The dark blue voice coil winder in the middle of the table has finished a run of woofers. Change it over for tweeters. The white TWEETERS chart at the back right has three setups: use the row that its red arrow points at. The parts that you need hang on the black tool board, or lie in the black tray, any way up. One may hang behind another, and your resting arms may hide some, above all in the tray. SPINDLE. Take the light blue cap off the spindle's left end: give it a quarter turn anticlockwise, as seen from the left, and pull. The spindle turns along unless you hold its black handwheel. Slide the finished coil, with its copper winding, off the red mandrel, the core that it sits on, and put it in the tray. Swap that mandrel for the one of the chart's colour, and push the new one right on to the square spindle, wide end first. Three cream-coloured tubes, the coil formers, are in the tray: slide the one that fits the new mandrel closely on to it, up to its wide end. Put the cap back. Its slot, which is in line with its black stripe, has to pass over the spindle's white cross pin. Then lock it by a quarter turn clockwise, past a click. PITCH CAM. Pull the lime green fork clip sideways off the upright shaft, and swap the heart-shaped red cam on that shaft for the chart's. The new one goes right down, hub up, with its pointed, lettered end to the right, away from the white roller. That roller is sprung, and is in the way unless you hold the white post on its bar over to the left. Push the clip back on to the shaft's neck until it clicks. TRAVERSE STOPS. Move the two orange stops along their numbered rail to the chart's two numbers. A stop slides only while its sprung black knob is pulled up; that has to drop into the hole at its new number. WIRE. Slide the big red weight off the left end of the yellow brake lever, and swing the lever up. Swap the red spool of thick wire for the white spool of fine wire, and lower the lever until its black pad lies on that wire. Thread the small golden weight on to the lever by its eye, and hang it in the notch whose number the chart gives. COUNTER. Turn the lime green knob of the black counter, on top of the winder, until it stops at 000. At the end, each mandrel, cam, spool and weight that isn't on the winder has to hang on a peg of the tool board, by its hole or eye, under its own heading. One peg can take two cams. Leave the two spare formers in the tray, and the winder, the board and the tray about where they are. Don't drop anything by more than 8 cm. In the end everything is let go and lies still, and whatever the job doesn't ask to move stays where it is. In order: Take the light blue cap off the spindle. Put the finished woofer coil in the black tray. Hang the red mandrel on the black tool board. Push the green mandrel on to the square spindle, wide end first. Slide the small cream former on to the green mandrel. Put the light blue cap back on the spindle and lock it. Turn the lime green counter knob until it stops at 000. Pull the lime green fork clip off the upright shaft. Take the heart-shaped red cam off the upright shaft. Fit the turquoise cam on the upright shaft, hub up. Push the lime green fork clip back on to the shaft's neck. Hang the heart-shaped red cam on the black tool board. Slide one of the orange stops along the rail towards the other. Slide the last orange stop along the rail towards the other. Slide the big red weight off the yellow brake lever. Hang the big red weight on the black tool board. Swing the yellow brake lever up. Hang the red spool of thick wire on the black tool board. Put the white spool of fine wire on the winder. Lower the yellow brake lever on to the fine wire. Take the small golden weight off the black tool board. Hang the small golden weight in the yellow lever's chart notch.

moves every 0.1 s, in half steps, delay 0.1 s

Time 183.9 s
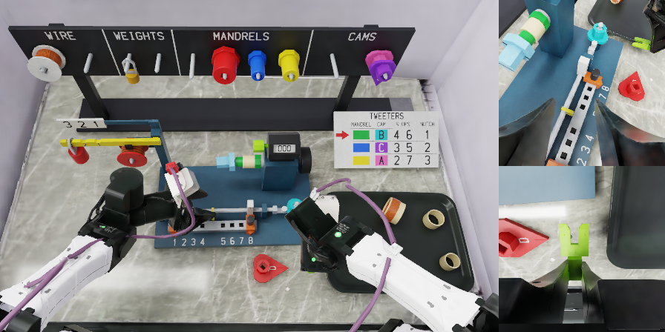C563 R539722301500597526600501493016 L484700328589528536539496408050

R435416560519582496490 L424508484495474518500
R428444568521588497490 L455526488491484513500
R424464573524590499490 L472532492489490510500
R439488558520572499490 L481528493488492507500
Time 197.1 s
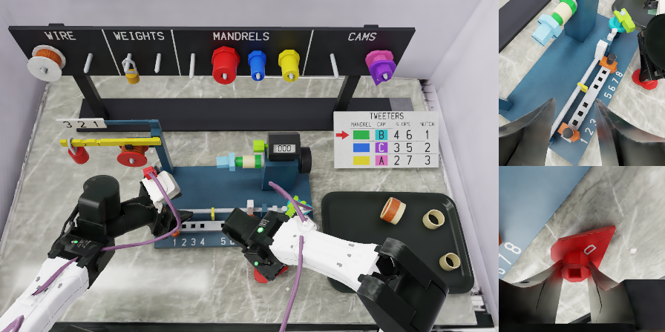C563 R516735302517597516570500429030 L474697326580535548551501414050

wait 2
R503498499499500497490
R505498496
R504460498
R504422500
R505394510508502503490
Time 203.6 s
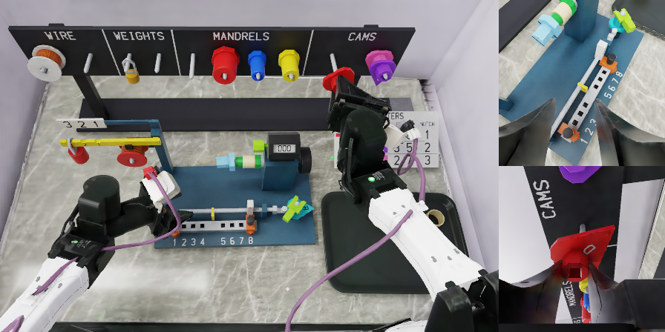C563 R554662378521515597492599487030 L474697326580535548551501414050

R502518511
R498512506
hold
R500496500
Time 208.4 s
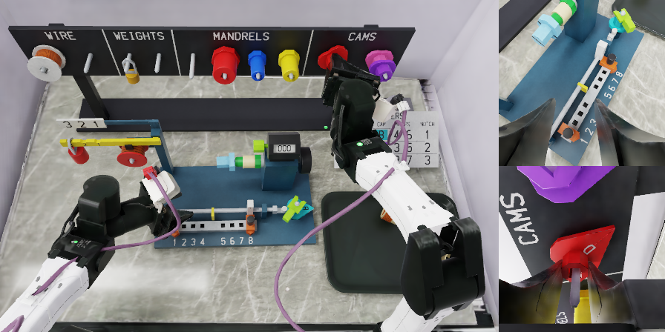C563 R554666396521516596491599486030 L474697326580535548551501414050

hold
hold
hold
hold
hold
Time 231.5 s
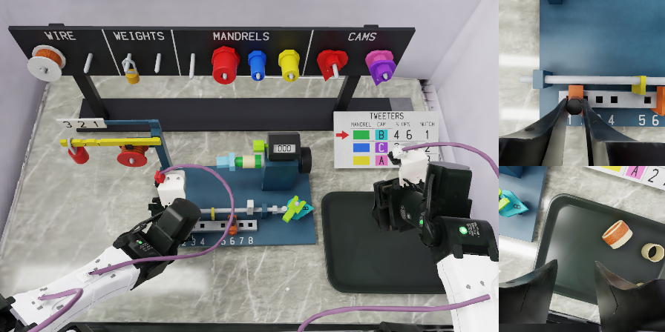C563 R575694322483577562596499528047 L465722327499568574600500501018

L545504500
L545504500
L548504500
L545506500
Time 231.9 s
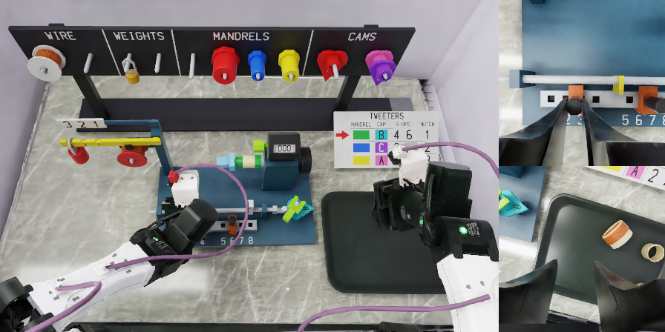C563 R575694322483577562596499528047 L471722327499568573600500501018

L542506501503498499490
L534508503
L528510504507498497490
L519522500503498499490
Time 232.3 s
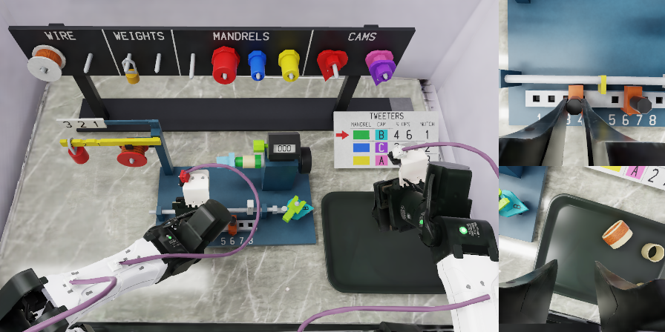C563 R575694322483577562596499528047 L476722327499568573600500501018

L509532497
L508524498502500501490
L506516502
L504514500
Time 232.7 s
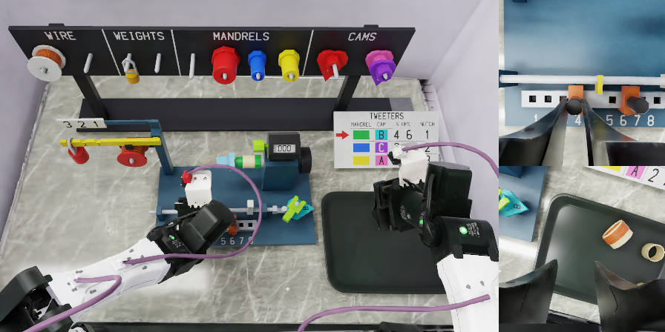C563 R575694322483577561596499528047 L477722327499568574600500501018

L506514502
L504514500
L504514500
L506514502
L504514500
L504514500
L504514500
L502510501
L500506500
hold
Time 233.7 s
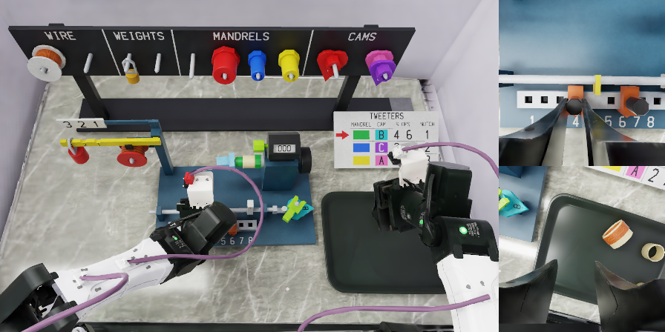C563 R575694322483577561596499528047 L478724327499568574600500501018

hold
hold
hold
hold
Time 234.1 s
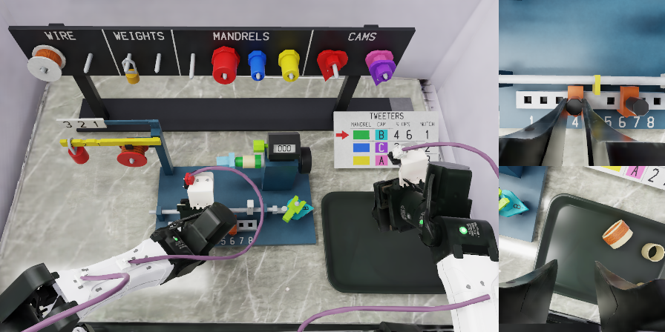C563 R575694322483577561596499528047 L478724327499567574600500501018

hold
L497500501500500500529
L497502501500500500529
L497502501500500500527
hold
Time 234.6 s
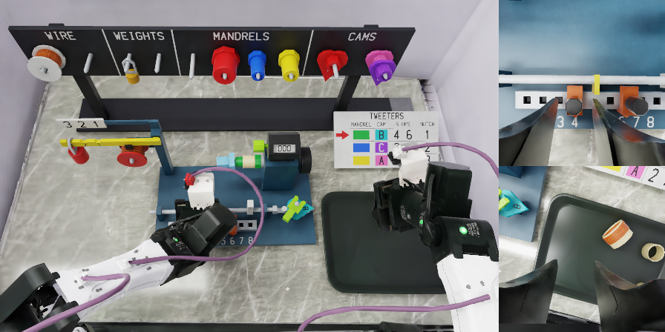C563 R575694322483577561596499528047 L478724327500567574600500501045

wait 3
L496500500
L494502498497500501500
L494484491
L494468484
L480452480497504501500
L465436480498508496500
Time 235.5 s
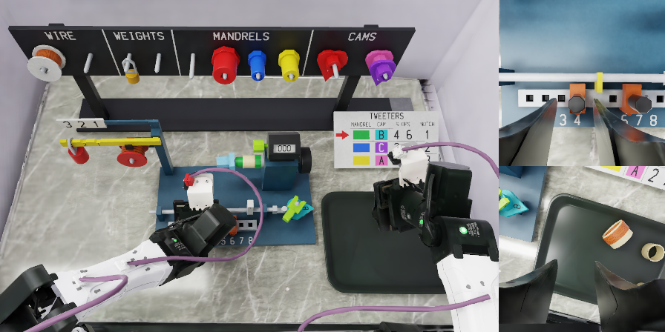C563 R575694322483577561596499528047 L477723326499568574600501500046

L435422501506510487500
L408422517513514480500
L382430528517514480500
L386428536523516479500
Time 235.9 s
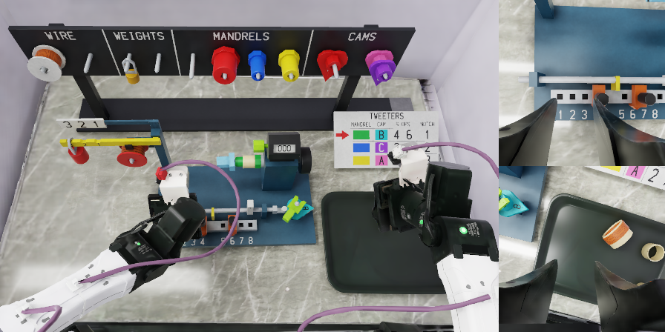C563 R575694322483577561596499528047 L464712327502563578600495501046

L395422544533520486500
L398422551541524491500
L394426553553524503500
L392424556563526512500
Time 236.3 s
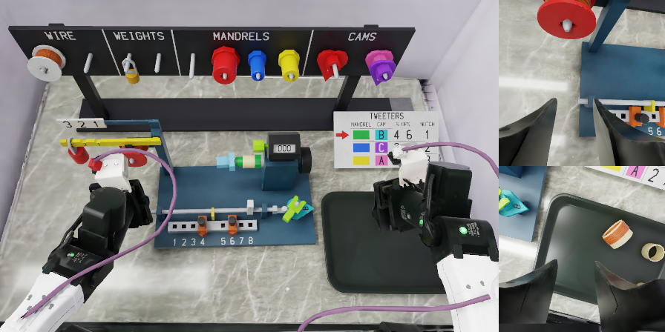C563 R575694322483577561596499528047 L440702333503550586599489503046

L387440553565522521500
L383448553565520528500
L405462543551516524500
L431470536539514521500
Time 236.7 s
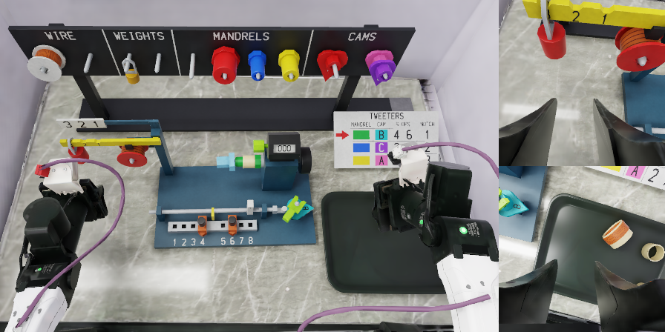C563 R575694322483577561596499528047 L415700338495531595600497506046

L476458549530514512500
L504448564525514509500
L517458554518512502500
L521460542513512499500
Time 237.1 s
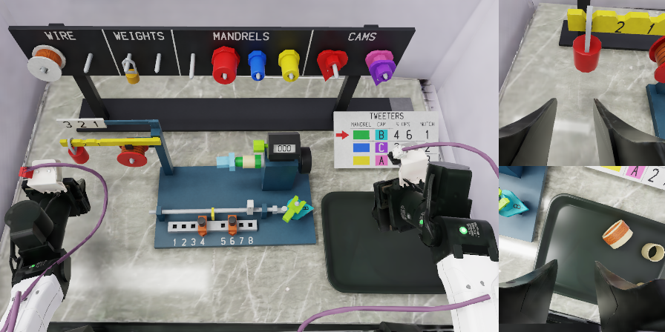C563 R575694322483577561596499528047 L407702343494524597600501506046

L516452527516510498500
L514456523516508498500
L512458522513508499500
L512458522513508499500
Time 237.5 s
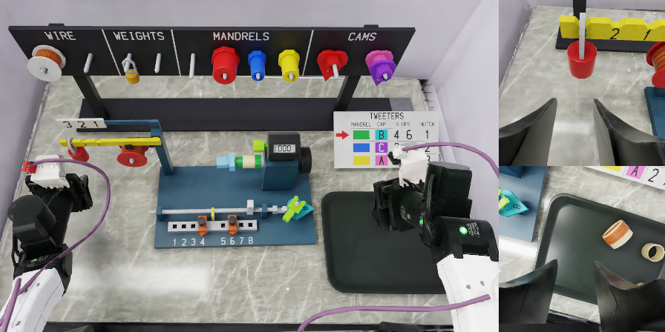C563 R575694322483577561596499528047 L408701345495523597600502505046

L513462520513508499500
L513462520513508499500
L512466518511508498500
L511476512507506497500
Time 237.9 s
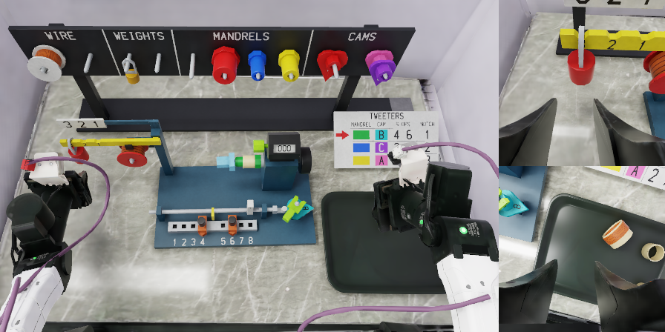C563 R575694322483577561596499528047 L408699346496520598600502504046

L508488505504506498500
L506498502
L504504498
L499506497
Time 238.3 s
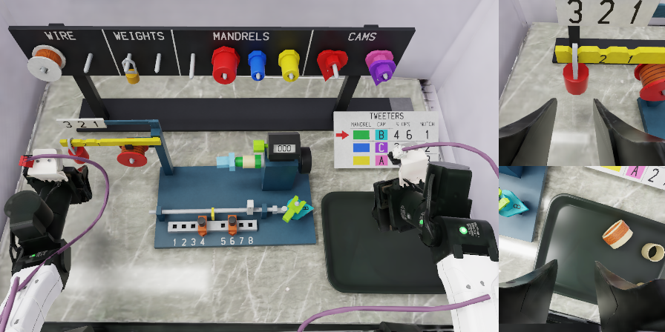C563 R575694322483577561596499528047 L409696348499517599600501501046

L498506496
L497506498
L497506498
L497506498
L497506498
L497506498
L499506497
L499506497
L499504497
L499506497
L499504497
L499506497
L499504497
L499504497498498499525
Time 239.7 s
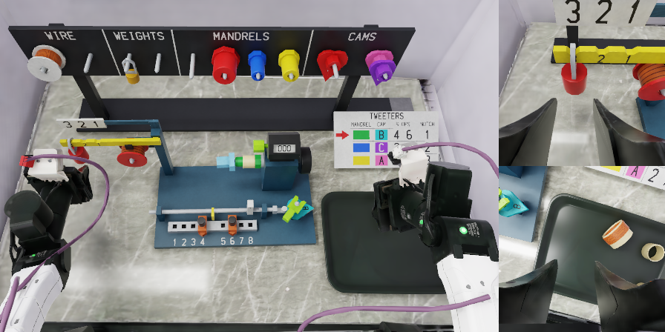C563 R575694322483577561596499528047 L410696348499517599600501500046

L498502499500498500525
L496502507500498500518
L496500514502498501500
L495502533
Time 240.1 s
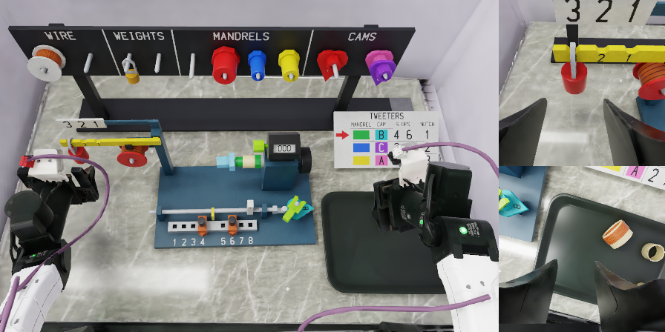C563 R575694322483577561596499528047 L410696348499517598600501500071

L494498551504496500500
L495490559506496502500
L496476562511496502500
L495464552513498501500
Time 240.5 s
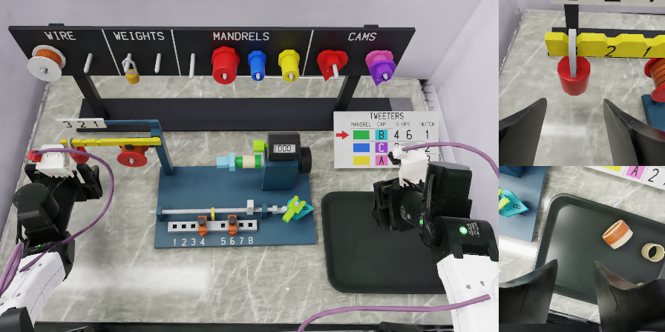C563 R575694322483577561596499528047 L409703352499523597600500501071

L496464540512498500500
L498464529511498502500
L499464523511498502500
L500466519509498501500
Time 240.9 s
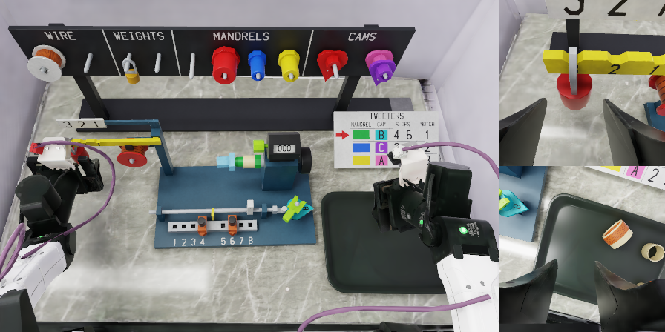C563 R575694322483577561596499528047 L409703356499522598600500501071

L498468518509498501500
L498468518509498501500
L498468518509498501500
L499472516507500500500
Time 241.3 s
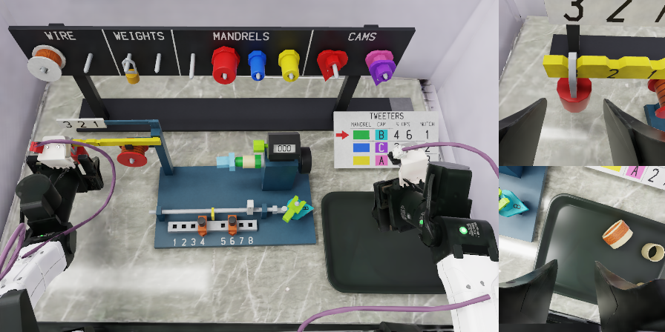C563 R575694322483577561596499528047 L409701357498520598600501502071

L499484509
L501496503
hold
hold
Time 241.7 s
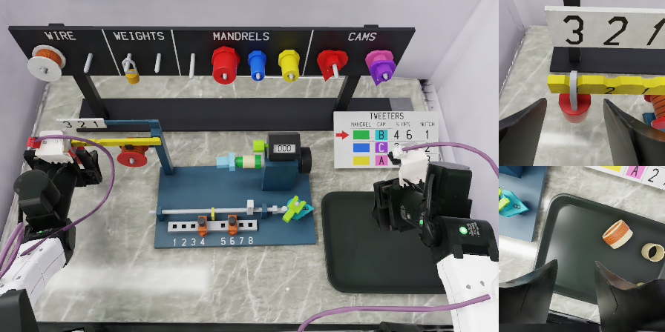C563 R575694322483577561596499528047 L409698358498518598600501502071

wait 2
L500502500500500500460
L500502500500500500460
L500502500500500500460
L501502498500500500467
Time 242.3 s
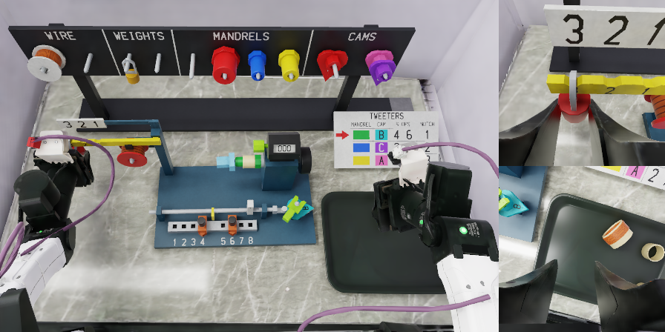C563 R575694322483577561596499528047 L409698358498518598600500502034

L501502498500500500467
L501502498500500500467
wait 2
L499504497
L499508497497500501490
L500470500506500502490
L499432502515500503490
L501456498506500502490
L500480496498500499490
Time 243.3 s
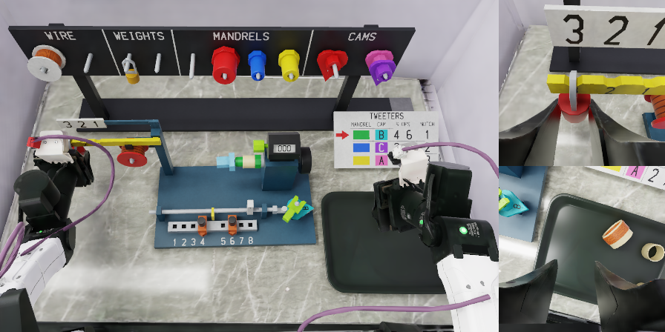C563 R575694322483577561596499528047 L409698358498518598600500502034

L500482500
L500484500
L500482500
L500482500
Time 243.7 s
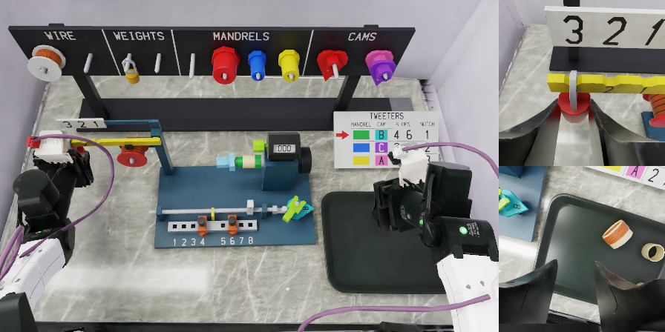C563 R575694322483577561596499528047 L409698358498518598600500502034

L500482500
L500482500
L500482500
L500482500
L499482502
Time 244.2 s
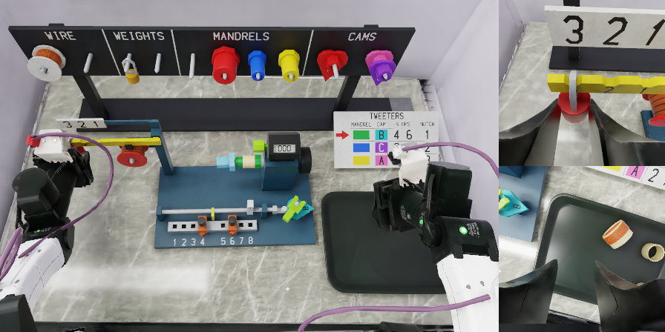C563 R575694322483577561596499528047 L409698358498520598600500502034

L499484502
L498486503
L500486504
L500486504
